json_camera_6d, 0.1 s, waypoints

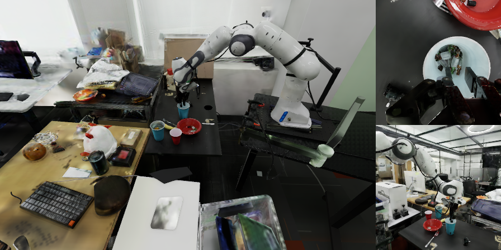R -40 -153 1433, 9 83 55, -77 41 -49, 23. Camera 926, 0 -76 -64
{"arm": {"position": [-0.040, -0.153, 1.433], "rotation": [0.628, 0.382, -0.678, -0.773, 0.408, -0.486], "gripper": 0.023}}

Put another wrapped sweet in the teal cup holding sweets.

{"arm": {"position": [0.000, -0.153, 1.355], "rotation": [0.613, 0.426, -0.665, -0.777, 0.474, -0.413], "gripper": 0.023}}
